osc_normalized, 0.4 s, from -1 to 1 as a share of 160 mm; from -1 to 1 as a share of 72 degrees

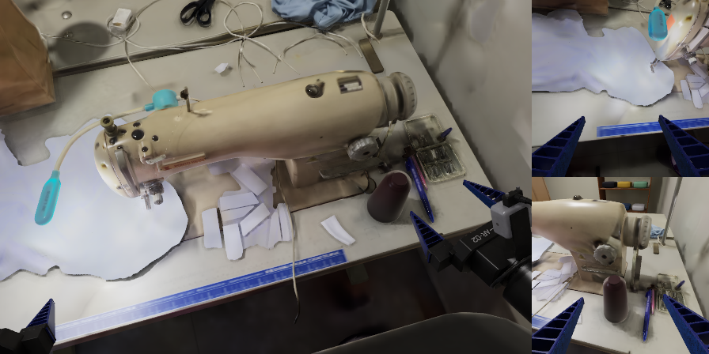R 347 -324 159, 93 23 -29, 24 -97 2, 103. L 346 306 183, 75 -19 -63, -10 -98 19, 94. Camera 134 20 824, 44 -12 -89, -27 -96 0

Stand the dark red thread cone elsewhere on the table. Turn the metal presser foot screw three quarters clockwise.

[0.009, 0.091, -0.233, 0.002, 0.039, -0.024, -1.00, 0.215, -0.207, 0.370, -0.393, 0.161, 0.385, -0.22]
